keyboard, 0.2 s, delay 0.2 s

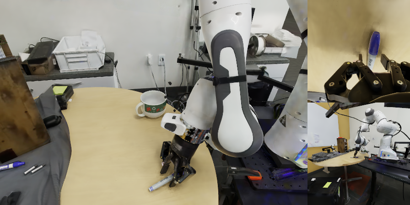R 46 549 369, -33 93 -18, 48 -1 -88, 50. Camera 568, 0 57 82, 100 0 0

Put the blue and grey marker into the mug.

-
